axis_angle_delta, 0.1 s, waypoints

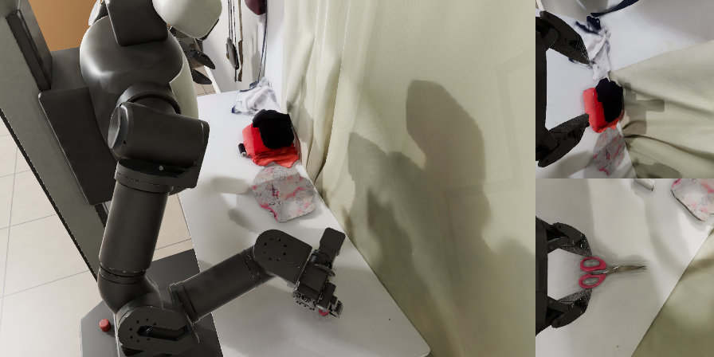R 276 -357 20, 24 19 -95, 65 -76 2, 63. L 264 450 232, 75 -31 -59, -39 -92 -1, 92. Camera -14 -755 931, 26 67 -70, 93 -37 0

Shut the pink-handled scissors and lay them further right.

right position: -0.3 -0.3 -0.3; rotation: 0.79 0.52 -0.33 0.5; gripper: 5.6
